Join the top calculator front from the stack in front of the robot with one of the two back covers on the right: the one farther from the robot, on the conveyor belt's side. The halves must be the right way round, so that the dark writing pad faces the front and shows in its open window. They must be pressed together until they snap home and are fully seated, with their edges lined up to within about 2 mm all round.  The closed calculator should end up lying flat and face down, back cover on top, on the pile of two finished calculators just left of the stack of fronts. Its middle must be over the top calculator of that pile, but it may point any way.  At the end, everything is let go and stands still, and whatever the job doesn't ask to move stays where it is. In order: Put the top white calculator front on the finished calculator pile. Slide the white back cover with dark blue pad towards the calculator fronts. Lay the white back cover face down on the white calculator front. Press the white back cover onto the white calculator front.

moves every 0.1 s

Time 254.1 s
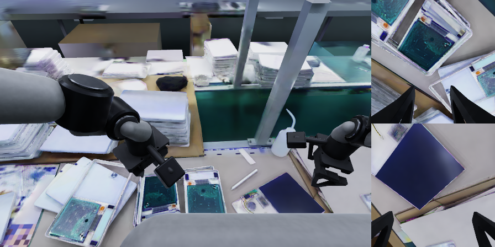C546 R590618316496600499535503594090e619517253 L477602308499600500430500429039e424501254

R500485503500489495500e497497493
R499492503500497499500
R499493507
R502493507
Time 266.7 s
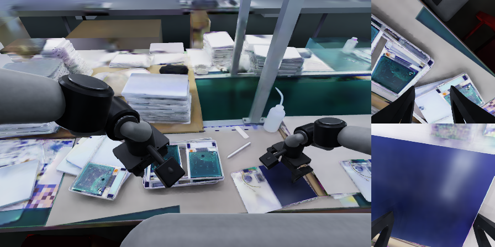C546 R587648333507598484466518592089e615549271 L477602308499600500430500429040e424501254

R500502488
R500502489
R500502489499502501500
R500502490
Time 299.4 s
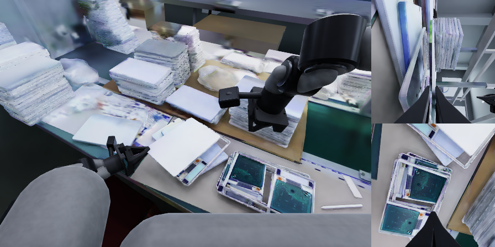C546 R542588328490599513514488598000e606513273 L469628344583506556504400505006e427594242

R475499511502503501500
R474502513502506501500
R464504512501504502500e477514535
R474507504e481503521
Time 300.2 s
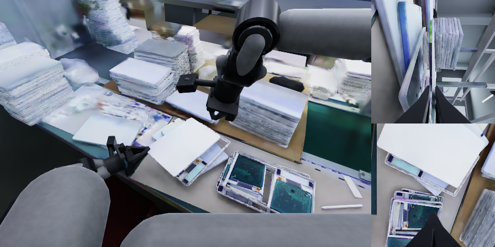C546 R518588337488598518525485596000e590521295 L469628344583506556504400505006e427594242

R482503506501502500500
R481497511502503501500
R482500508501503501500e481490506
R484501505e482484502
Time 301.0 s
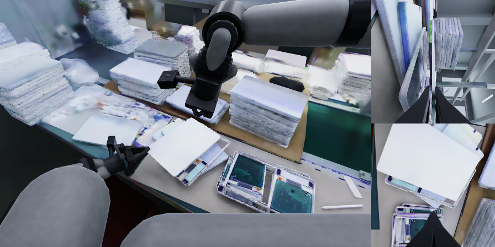C546 R508587341488597521530483594000e579515298 L469628344583506556504400505006e427594242

R496500503501501500500
R494500502
R495502503
R497502503e491491498
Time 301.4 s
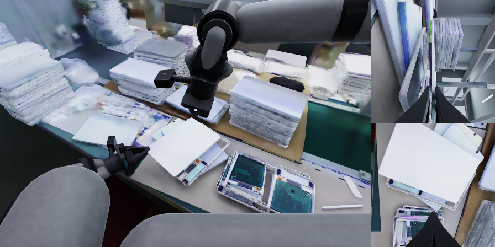C546 R505587341488597521530483594000e577512298 L469628344583506556504400505006e427594242

R499502502e494491497
hold
hold
hold
hold
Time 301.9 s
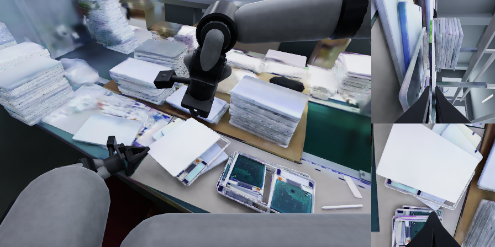C546 R506587342488597522531482594000e575510298 L469628344583506556505400505006e427594242

hold
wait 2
L507503498
L513505497
L516505496
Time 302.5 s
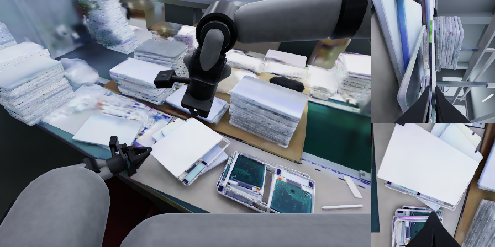C546 R505587342488597522531482593000e575510298 L472629344583506555505400504006e428595242

L510503498
L507502499
L508502499
L510502498
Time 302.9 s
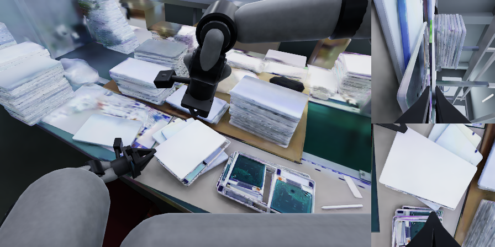C546 R505587342488597522531482593000e575510298 L475630343583506555504400505006e429596241

L508502499
L507503499
L506502499
L507501499
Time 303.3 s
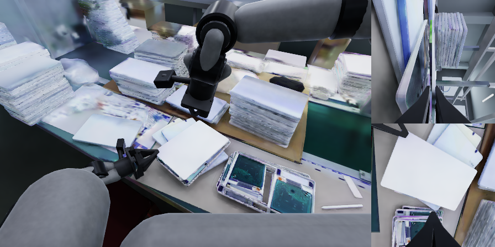C546 R505587342488597522531483593000e575510298 L477631343583506555505400505006e430596241

L506502499
L504501499
hold
hold
hold
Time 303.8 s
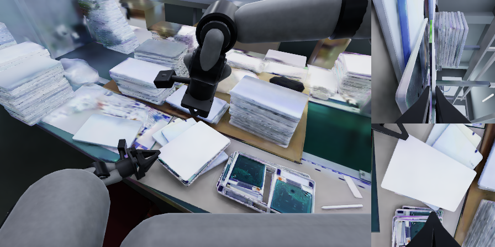C546 R505587342488597522531483593000e575510298 L478631343583506555505400505006e430597240

hold
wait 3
L500503500
L500505500500499501495
L500506500
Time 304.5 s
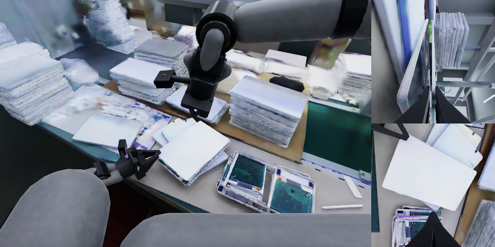C546 R505587342488597522531483593000e575510298 L478632343583507556505400504006e430597240

L501506499
L501504499
L500502500
hold
hold
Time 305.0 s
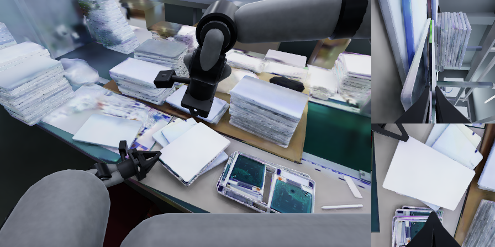C546 R505587342488597522531483593000e575510298 L479633342583507556506400504006e431597240

hold
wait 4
L500502500499500500495
L500502501
L500502501498500501495
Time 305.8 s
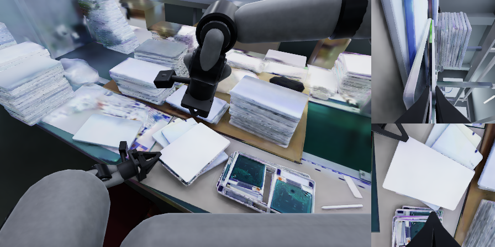C546 R505587342488597522531483593000e575510298 L479633342583507556505400505006e431597240

hold
hold
hold
hold
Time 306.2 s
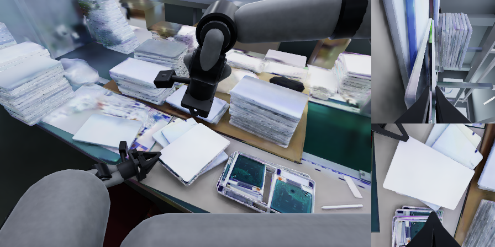C546 R505587342488597522531483593000e575510298 L479633342582508556506400506006e431597240

hold
hold
hold
L501501500
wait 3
L501501500500500500514
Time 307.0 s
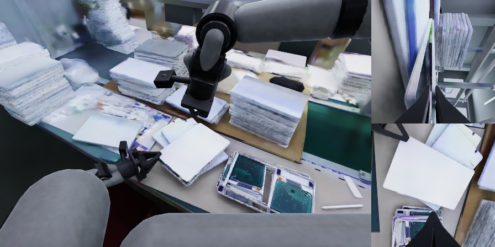C546 R505587342488597522531483593000e575510298 L479633342582509556506400507006e431597240

L501501500500500500506
hold
hold
hold
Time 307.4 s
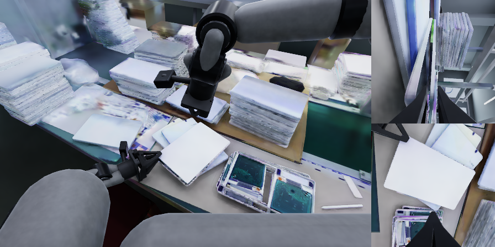C546 R505587342488597522531483593000e575510298 L479633342582509556506400507011e431597240

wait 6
L497501498
L494501496
L493501494
L491502494
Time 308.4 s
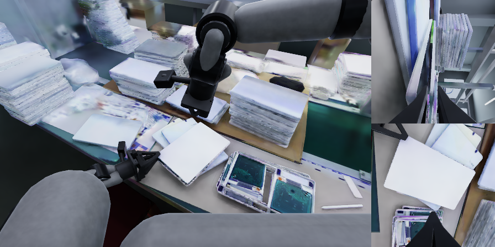C546 R505587342488597522531483593000e575510298 L478633342582509556506400506011e430597239

L492502493
L492502493
L488500491
L486499489
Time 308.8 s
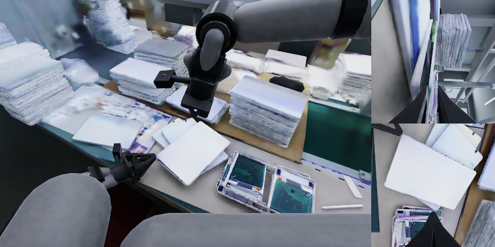C546 R505587342488597522531483593000e575510298 L474633340582509557506400506011e429596237

L489499490
L493500491
L494499492
L493499494
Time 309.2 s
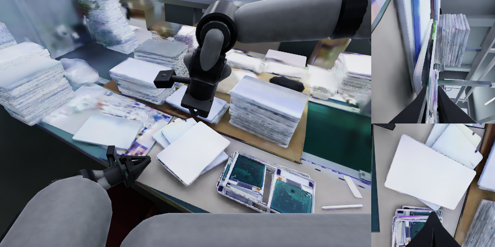C546 R505587342488597522531483593000e575510298 L470633337582509557506400506011e428594235

L495499494
L495499495
L495499495
L495499495
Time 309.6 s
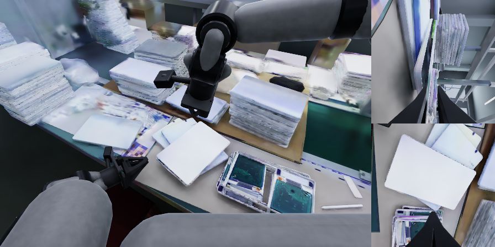C546 R505587342488597522531483593000e575510298 L468632336582509557506400506011e427594234

L495499495
L498500496
L499500497
L500499498
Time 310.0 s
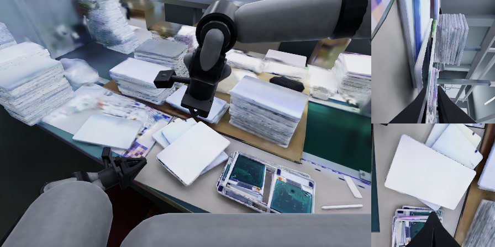C546 R505587342488597522531483593000e575510298 L467632335582509557506400506011e427593233

hold
hold
hold
hold
hold
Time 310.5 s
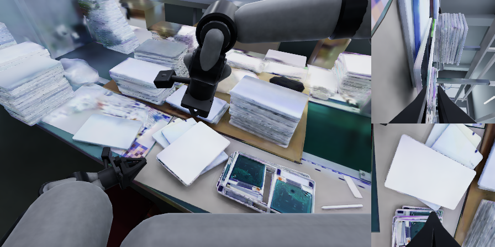C546 R505587342488597522531483593000e575511298 L467632335582509556506400506011e427593233

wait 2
R501515504
R501530506
R502539506500499499500
R504542504499498499500
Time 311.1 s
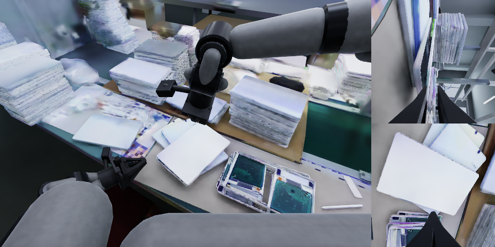C546 R506597345488597523530481594000e574515300 L467632334582508556506400506011e426593233

R501538506500498500500
R501538506500498500500e494517507
R501540504e493518507
R501539505499498499500
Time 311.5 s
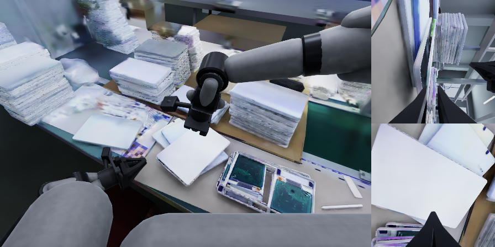C546 R507611349488596524528480594000e572522303 L467632334582508556506400506011e426593233

R501538505499497500500
R501539503499497500500
R501538502
R500533502499498500500
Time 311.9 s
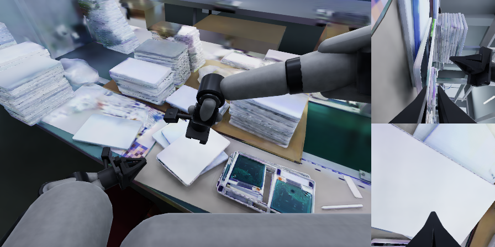C546 R508623351488596524526480595000e570529305 L467632334582508556506400506011e426593233

R499526500
R500521500
R500519500
R500518499500499499500
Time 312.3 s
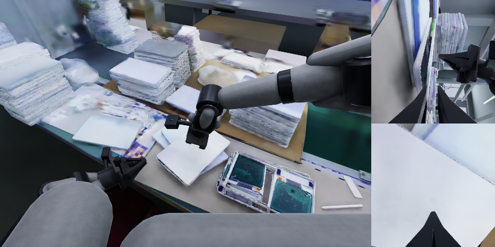C546 R508632352488597523524480595000e568534306 L467632334582508556506400506011e426593233

R500512498
R499509497
R500509499
R501510499
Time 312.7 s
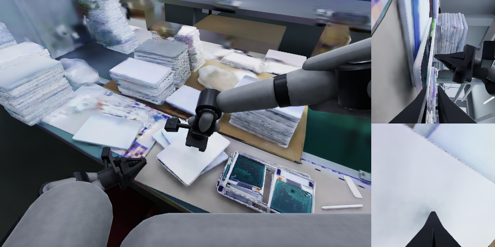C546 R507635352488597523524480595000e567536306 L467632334582508556506400506011e426593233

R501509498
R500509498
R500509499
R501510497
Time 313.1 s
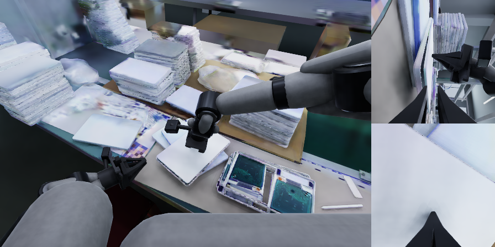C546 R507636352488597523524480595000e567537306 L467632334582508556506400506011e426593233

R502510495e504510500
R502508496
R501506496
R501506496
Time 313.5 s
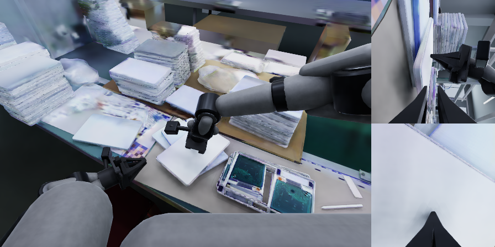C546 R507637352488597523523480595000e567538306 L467632334582508556506400506011e426593233

R500505496
R500505496
R500505496
R500505496
R500505496
R500505496
R500505496
R500505496
R500505496
R500505496
R500493496
R500481496
R504468497
R508458501
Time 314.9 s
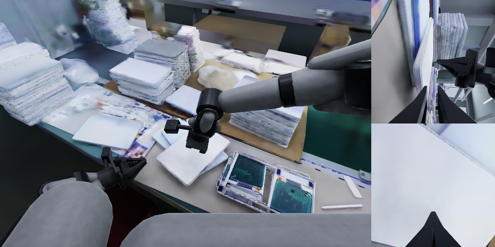C546 R508630349488597521523482596000e570534305 L467632334582508556506400506011e426593233

R512453500
R513453496
R514453495
R513453496
